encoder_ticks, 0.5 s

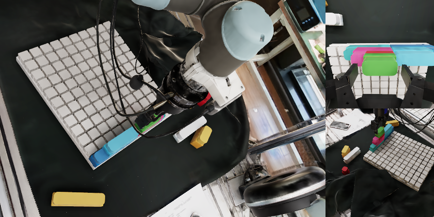R joints -13 -71 75 -94 -90 -27, 633 -46 155, 0 0 -100, 25 -97 0, 77. Camera 775 -386 768, -21 52 -83, 40 82 41
1896,1245,2902,980,1022,1741,77

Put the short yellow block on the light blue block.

1896,1241,2885,997,1023,1740,77
